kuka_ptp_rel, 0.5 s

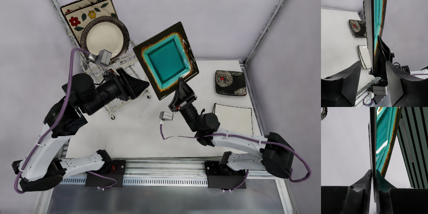R joints 60 68 35 66 16 -101, 248 -46 424, 65 55 52, -41 -33 85, 6. L joints -48 57 92 -39 -5 -40, 188 90 494, 73 -68 -11, -48 -62 63, 44. Camera -171 15 969, 49 1 -87, 2 -100 -1

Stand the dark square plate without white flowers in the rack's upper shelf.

R: PTP_REL {A1 0.26, A2 0.03, A3 -0.14, A4 0.22, A5 0.22, A6 -0.13}
R: GRIP(0.0)
L: PTP_REL {A1 0.08, A2 0.02, A3 -0.06, A4 -0.32, A5 0.05, A6 0.12}
L: GRIP(45.2)
